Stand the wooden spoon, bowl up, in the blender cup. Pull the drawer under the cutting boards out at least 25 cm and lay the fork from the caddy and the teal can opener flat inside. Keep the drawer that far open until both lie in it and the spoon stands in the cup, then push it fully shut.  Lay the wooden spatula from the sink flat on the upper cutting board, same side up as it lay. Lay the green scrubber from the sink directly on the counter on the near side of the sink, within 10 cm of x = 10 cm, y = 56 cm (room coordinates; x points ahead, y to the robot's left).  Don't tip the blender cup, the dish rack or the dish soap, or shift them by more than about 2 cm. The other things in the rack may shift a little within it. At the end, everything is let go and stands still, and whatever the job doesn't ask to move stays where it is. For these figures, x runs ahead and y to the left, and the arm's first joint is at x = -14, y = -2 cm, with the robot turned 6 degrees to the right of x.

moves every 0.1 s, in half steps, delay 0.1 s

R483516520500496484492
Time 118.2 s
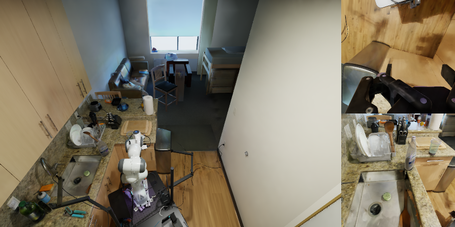C538 R410878551502599510404504472089e421774434

R467530541498492467492
R444554575501484445483
R427572601503480431490
R420588622507476423482
R416600632509474422490
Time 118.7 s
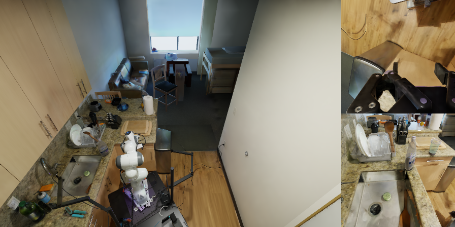C538 R402885559531594514413534463068e413772449

R420610639516470428483
R426614640519468431491
R435616638525464434486
R435616636532462438493
R439616631539458444490
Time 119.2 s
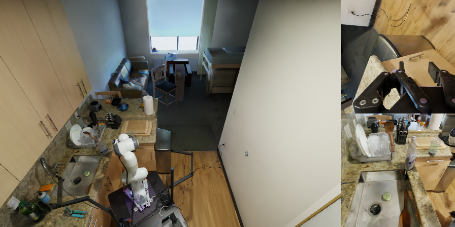C538 R389905580563569536448572453044e396777485

R440618627542454449495
R448618619546448456493
R457618617549444461500
R467616607551442469500
R471612600549440475500
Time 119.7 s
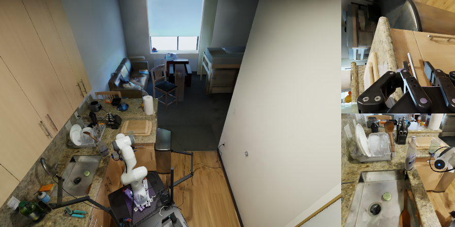C538 R381926599559536572486592465036e381797509

R476590581541448483500
R480570565534458488500
R483538545524474494500
R482512533517486498500
R484494523510492500500
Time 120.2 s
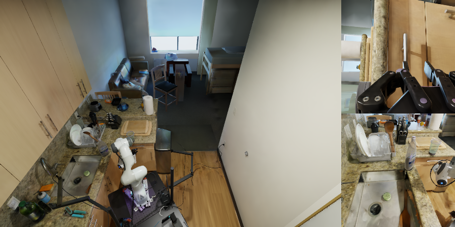C538 R380941608542518589501598480036e372814519

R485486517508494500500
R490484514506496500500
R493488511506496500500
R496492507
R497496503
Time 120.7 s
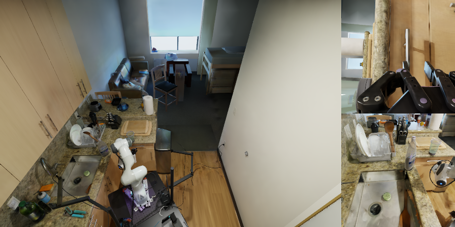C538 R378940610540515590501599483036e371816519

hold
hold
hold
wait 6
R514498528
R527498556500498502500
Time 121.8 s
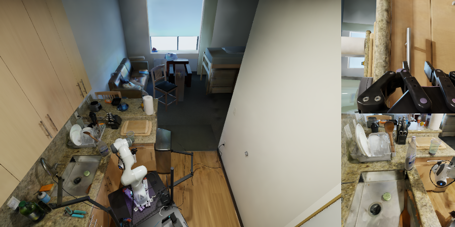C538 R378939610539514591501599484036e371816520

R535502575
R539514582
R533520568495500503500
R524524553493500502500
R514524536493500502500
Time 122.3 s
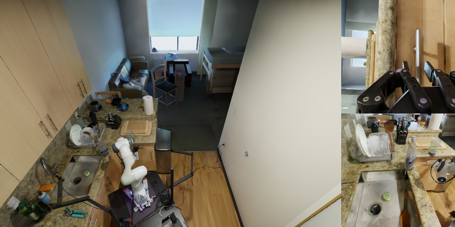C538 R384938622538512592502599486036e373818522

R506522526493500502500
R502518517493502502500
R501516513493502502500
R502514509491502502500
R504512507492502500500
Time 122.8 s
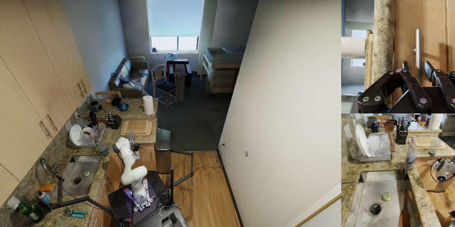C538 R384939625538512592501599487036e374820524

R505512505492502500500
R507512506492502500500
R505508505494502500465
R505506503496502499465
R501502502498500500468
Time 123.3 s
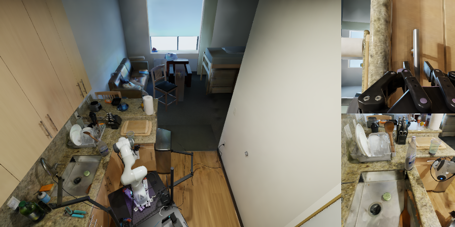C538 R385940626538515591500599484023e375820524

R498502500498500500477
R497502497498500500487
R497500497500500500489
R497500497500500500489
R497500497500500500489
R497500497
R497500497
R497500497
R497500497
R497500497
R497500497
R497500497
R497500497
R497500497
R497500497
R497500497
R497500497
R497500472
R497500446
R499500411496500499490
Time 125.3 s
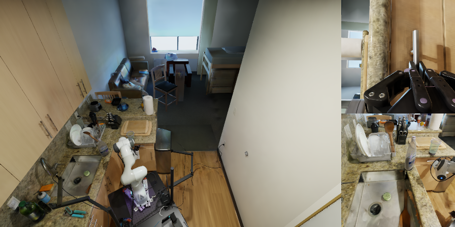C538 R385941625538515591501599483011e375819524

R499502378492500500490
R500502350484500500490
R501502331477500502490
R501502321472500503490
R503502315470500503490
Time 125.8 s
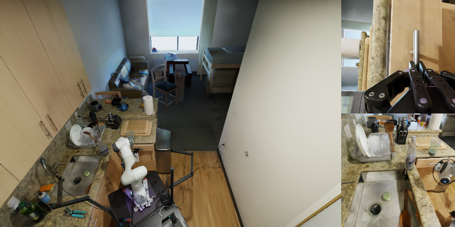C538 R386941608538521590503597476011e375813520

R503502315468500504490
R502502317466502504490
R502502319464502503490
R503502321464502503490
R503500323464500503490
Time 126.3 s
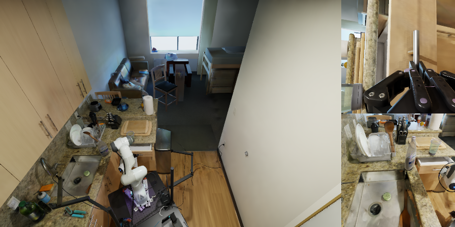C538 R386941582539536585503592460011e376801511

R503500323465500502490
R502500327465500502490
R503500330465500502490
R503500356470500503490
R503498381475500502490
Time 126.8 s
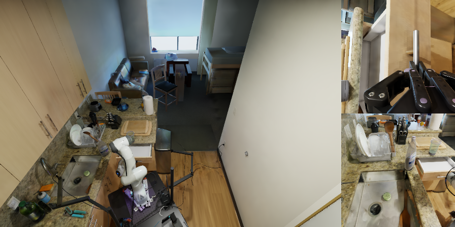C538 R387942557539551577503583444011e378792503

R501498420483500502490
R500498449489502501490
R500498467493502502519
R500498475496502501519
R499498477496502501519
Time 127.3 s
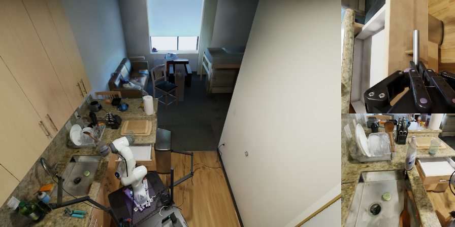C538 R387942549538556574504579438020e379789499

R504492483500504500510
R509488490
R509488496
R510488500
R510492502
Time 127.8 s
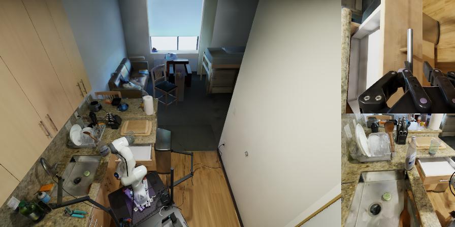C538 R386942546538557573503578437031e378788498

R507494506
R505498505
R501500504
hold
hold
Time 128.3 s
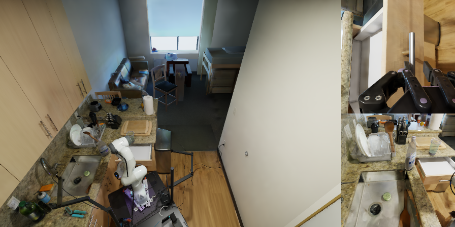C538 R387941546539556573503578438031e379787497

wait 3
R483484477500498500500
R466464454
R421446435494476492507
R383430425490456483507
R355422427485438476513
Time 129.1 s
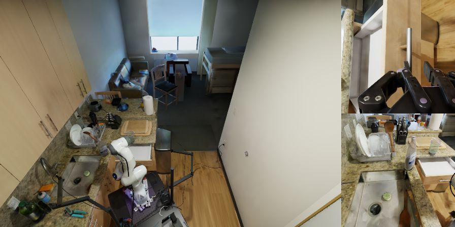C538 R379937540535557574509577437038e379784490

R348420431484428471508
R350422434485424469513
R354424433485422468507
R361426428487422468512
R364426425487420468507
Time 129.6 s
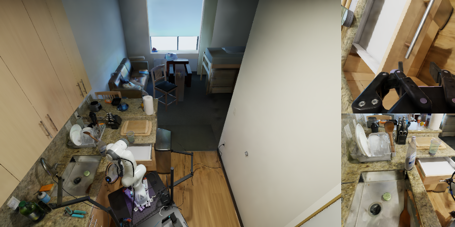C538 R349926527509561579549566443054e384776473

R369428420489420468512
R374428417493420469507
R380428410495418470511
R383430405497418470506
R389430398500418473509
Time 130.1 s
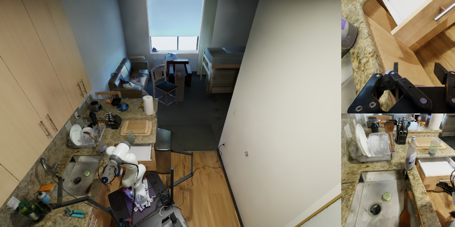C538 R324915511482568571582551473073e394771460

R395432393502416476500
R407434384503416480508
R415436378504416483500
R432436368510414486505
R445438358513412491500
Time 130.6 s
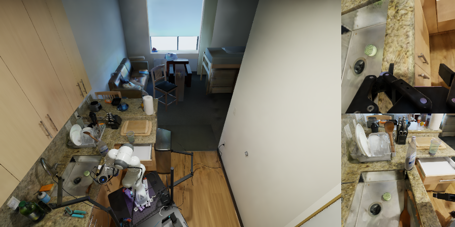C538 R307904488457572554590540517082e405770450

R466440345516412496500
R487444336518414500500
R505450330519416505500
R518454327523418508500
R524462327522422512500
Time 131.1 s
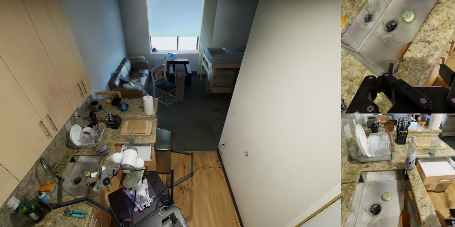C538 R302895456434569529567537564083e417771444

R527466325523424514500
R529478324525426516500
R530486322527428517500
R531504326532434522500
R531516326535436525500
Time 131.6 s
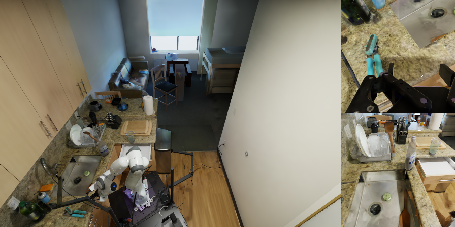C538 R308891422421561504526528592083e427772443

R529544332540444529500
R526568336544448530500e393490467
R480594363545466519500e279488486
R435614387542480504500
R383612434531502485500
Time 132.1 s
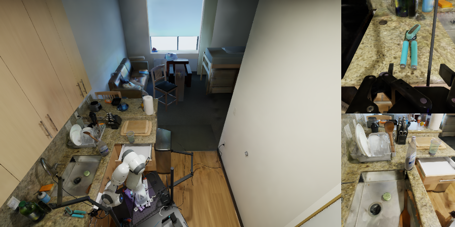C538 R312897395410543492493502600083e415773442

R348610466517516471500e158552582
R363602489508522467500
R390588502501520469500
R433562496499512479500
R464534489499506487500
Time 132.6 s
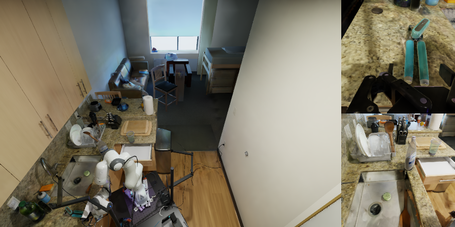C538 R292910394416554504501494600083e379776448

R481512485
R489502487
R490498491
R490498491
R492498492
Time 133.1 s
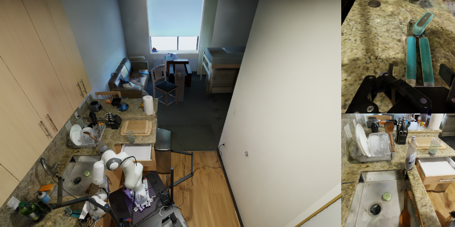C538 R290912393417556504501494600083e373779450

R494500492
R497502495
R498504500
R499504504
R499502504
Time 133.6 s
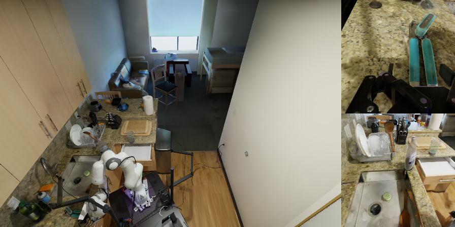C538 R289912392418556505502494600083e372779451

hold
hold
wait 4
R485498509498508491500
R473498518497516481500
R457502524497522470504
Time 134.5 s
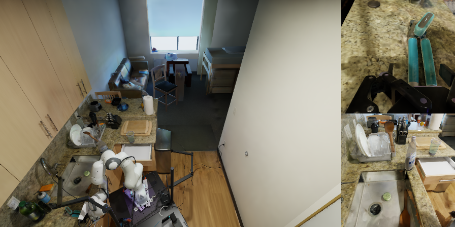C538 R288912393419558508505494600083e371780452

R449508524494524466500
R448518518493518469500
R454530511494512476500
R466538504494504484500
R478540499495502488500
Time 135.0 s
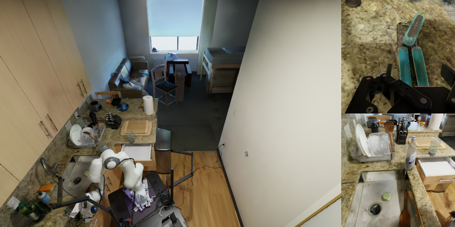C538 R279912398429568516516494598088e368782455

R486534497496500491500
R487526495498498493500
R491518496
R493512496
R495510497
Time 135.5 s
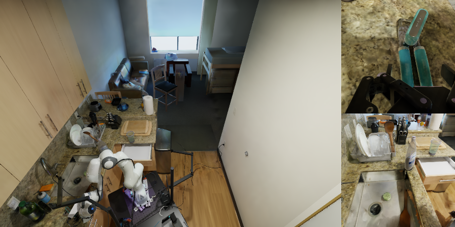C538 R277916398431571516517494598088e363785457

R497508497
R497508497
R496508499
R499506498498498500460
R499506496498498500460
R500502494498498500460
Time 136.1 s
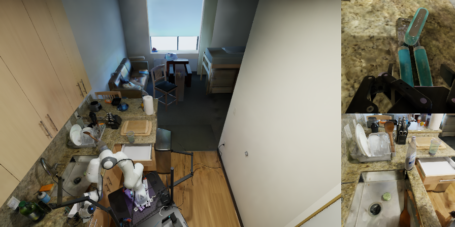C538 R277917398432572516517494598075e362785457

R500500494498498501460
R499498496498498501460
R500498498498500501460
R502500500498502500460
R501500502498502500460
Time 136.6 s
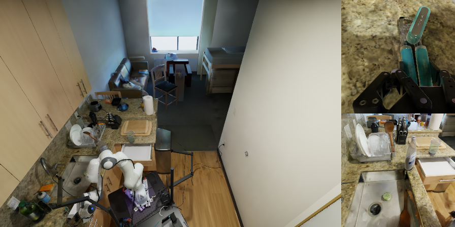C538 R277917397432571515515494599050e362785456

R501500502498502500460
hold
hold
hold
hold
hold
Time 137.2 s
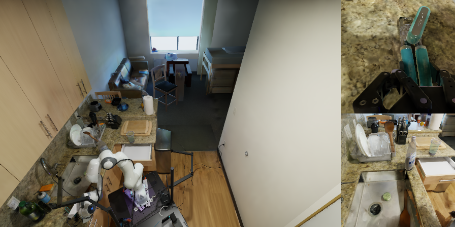C538 R276917397432572514516495599050e363785456

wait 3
R520474495501496504490
R538448489500492508490
R576440469502474525490
R606434454503458544490
R635428461508446558490
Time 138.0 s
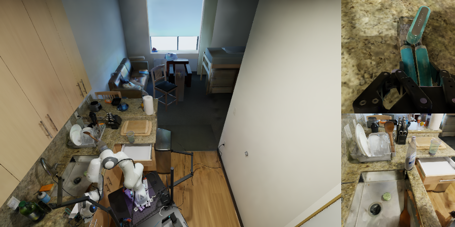C538 R284914392427568505506499600050e370781454

R654422476513442563490
R637406536522454551490
R615388586530468538490
R566378642535490517490
R518358678537508507490
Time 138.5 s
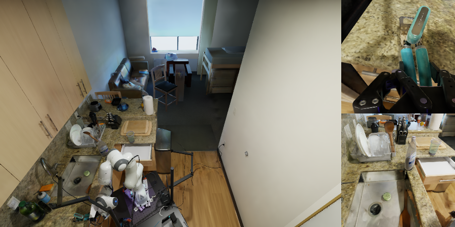C538 R315913395423563488478492597050e396773443

R472342697535520507490
R457342699532526504490
R472372697526530494490
R494414696518532484490
R505446695510534478490
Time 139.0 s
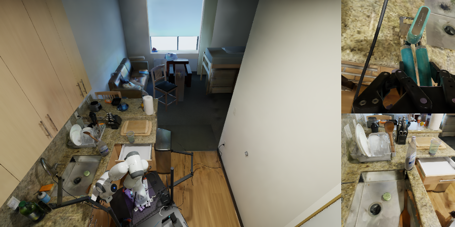C538 R314895430431572509492480598050e427775432

R509466694502534474490
R510482692493534471490
R510490690487532470490
R509500688482532473490
R508508683479530476490
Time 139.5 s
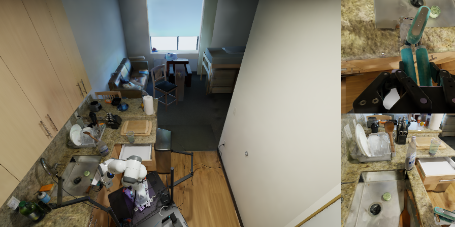C538 R320892466450584521515484598050e420776429

R511520680478528480490
R515528679479526485490
R522534678482526489490
R524536677485524494490
R528540676488524497490
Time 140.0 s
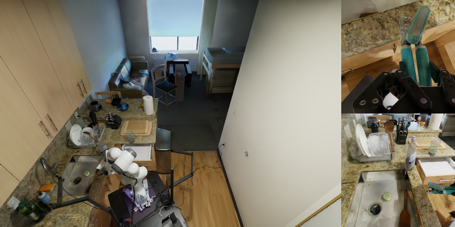C538 R328896499464591521537494593050e404771446

R530542678494522500490
R533544683498522501490
R534548688501522504490
R538550689503522505490
R541554692505522505490
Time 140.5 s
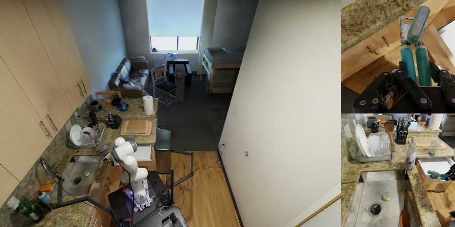C538 R339903529468592522554498584050e401772470

R541556690506522508490
R541556692508524510490
R543556690510524511490
R547558691510524511490
R535568676514520512490
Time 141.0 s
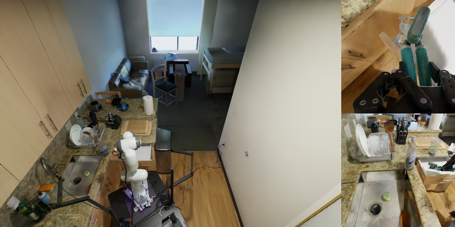C538 R353912561470590530569500572050e406778492

R521576664516518512490
R501590636517514513490
R490596615517512513490
R477598591520506511490
R472594578520504509490
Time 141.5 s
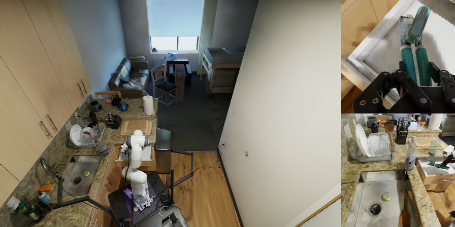C538 R360928582470586540578498563050e420791511

R469582566520502509490
R468572562518502509490
R470552554517502508490e573592545
R471536550515502508490e566582533
R475520543515502506490
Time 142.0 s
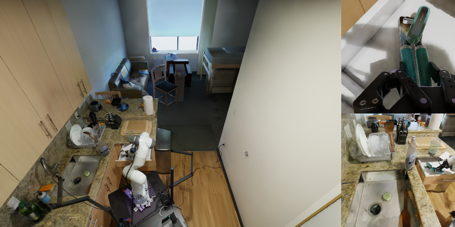C538 R358944587468583546579497561050e433805521

R482510541514500503490
R483502535512500501490
R484496531511498499490e521526505
R485492527511498499490e517518504
R485492525511498499490
